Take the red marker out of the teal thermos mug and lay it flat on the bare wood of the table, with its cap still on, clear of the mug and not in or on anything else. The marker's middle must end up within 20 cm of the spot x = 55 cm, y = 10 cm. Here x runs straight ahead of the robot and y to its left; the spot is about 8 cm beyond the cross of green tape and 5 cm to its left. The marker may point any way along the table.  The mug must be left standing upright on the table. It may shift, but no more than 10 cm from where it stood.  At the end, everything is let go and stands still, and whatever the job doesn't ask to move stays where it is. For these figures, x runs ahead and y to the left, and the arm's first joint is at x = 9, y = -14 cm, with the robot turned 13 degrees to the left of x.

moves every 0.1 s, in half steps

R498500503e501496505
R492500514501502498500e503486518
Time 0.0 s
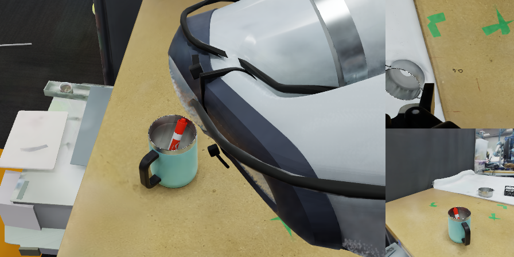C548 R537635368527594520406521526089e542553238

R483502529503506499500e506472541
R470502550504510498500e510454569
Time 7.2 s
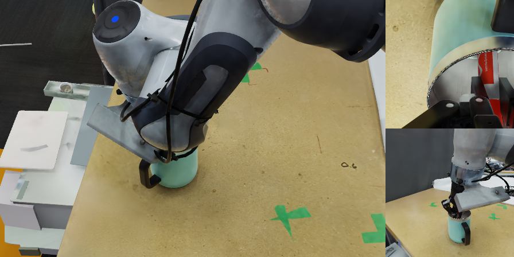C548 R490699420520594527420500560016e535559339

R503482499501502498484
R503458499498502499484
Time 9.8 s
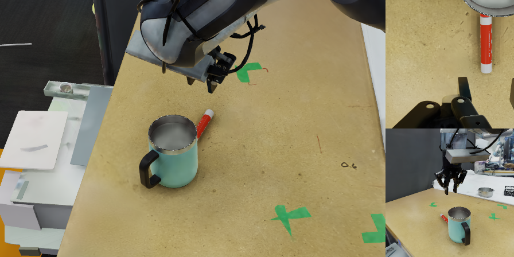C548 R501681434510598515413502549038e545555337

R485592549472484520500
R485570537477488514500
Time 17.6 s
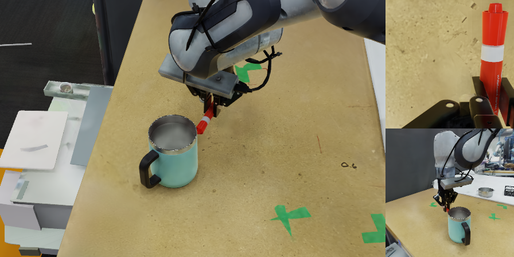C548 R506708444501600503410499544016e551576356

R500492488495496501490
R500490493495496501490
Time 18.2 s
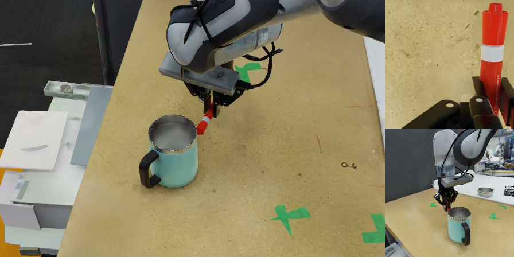C548 R506706443500600500409500542016e551575355

hold
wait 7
R525502485
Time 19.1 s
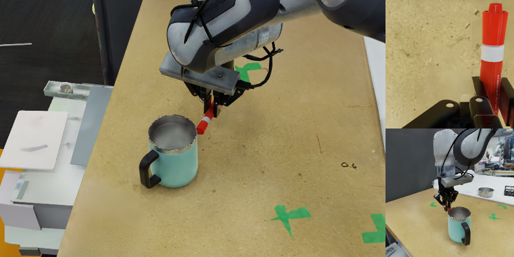C548 R506706443500600500409500542016e551575355

R549502469
R572500454
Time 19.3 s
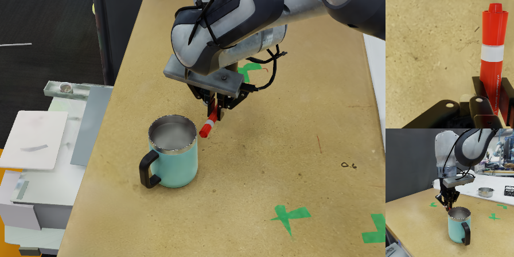C548 R510708441500600498409501542016e553575355

R582496444
R582492437
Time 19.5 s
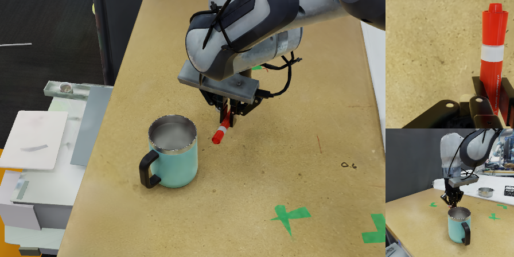C548 R516709437500600497409501542016e556573353

R577490430506500501490
R571496424507500500490
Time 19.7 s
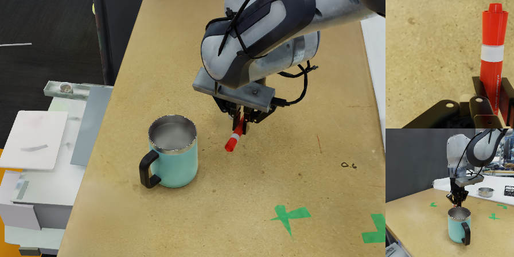C548 R522709433500600497410501543016e559570351

R567500423507498500490
R562502428507498500490
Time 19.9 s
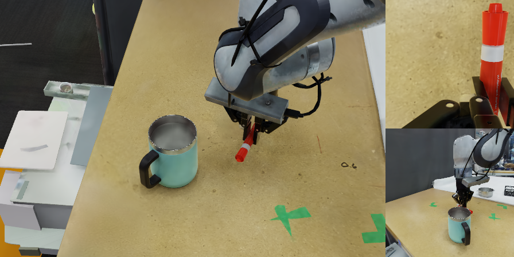C548 R526711427499600497410500543016e561567349

R549500445508498498490
R540508461508498498490
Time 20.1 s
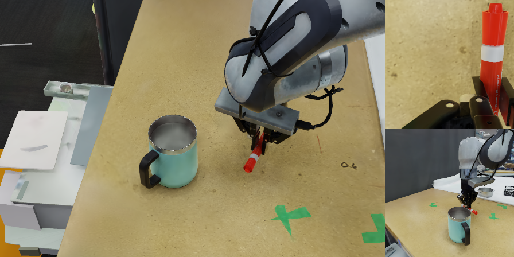C548 R529712422498600496410500544016e562566347

R530512474509496496490
R525516482509496496490
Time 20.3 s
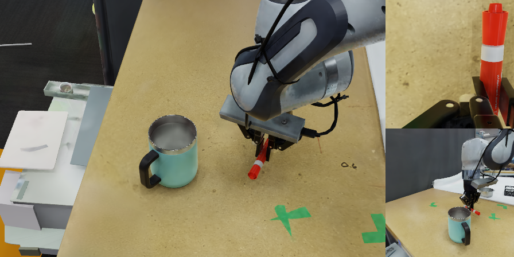C548 R531713420498600496410500543016e563565347

R522516487509496496490
R520514493509498496490
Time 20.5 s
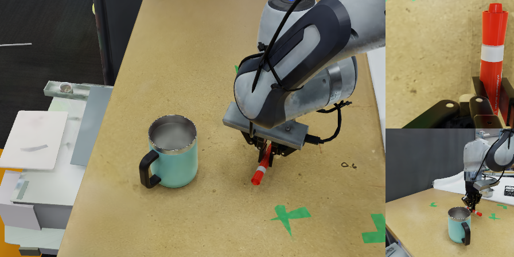C548 R532715418499600496410500543016e563565347

R515512498508498498490
R513512501508498498490
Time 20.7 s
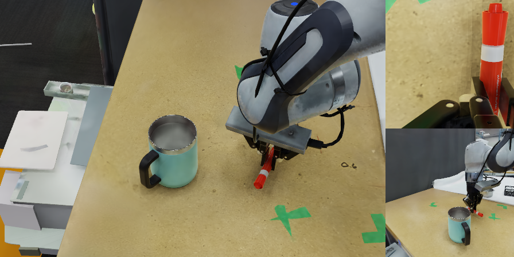C548 R534716417499600496410501543016e564565347

R511514502508498498490
R511516502508498498490
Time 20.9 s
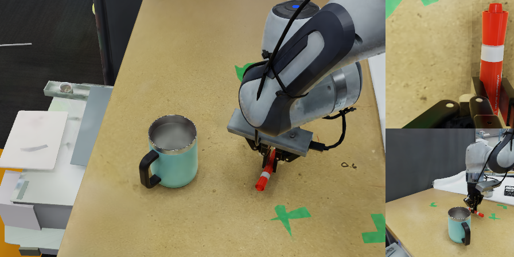C548 R534717416499600496409501542016e564565347

R510516503508498498490
R506512506508500498490
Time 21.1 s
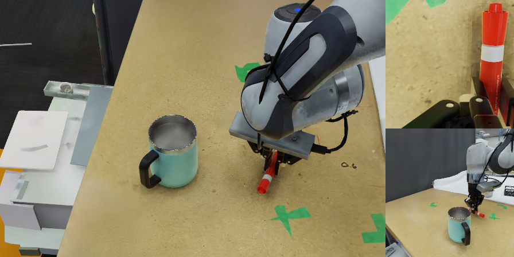C548 R535717415499600496409501542016e564565347

R503508511508500498490
R500506512508500498490
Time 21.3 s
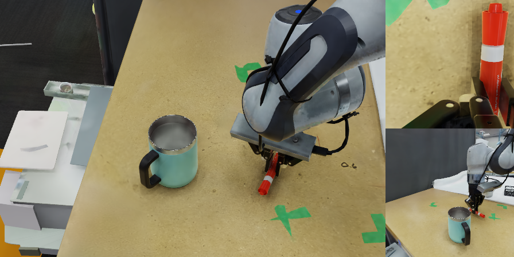C548 R535718415499600496409501542016e564565347

R499504513508500498490
R499504513508500498490
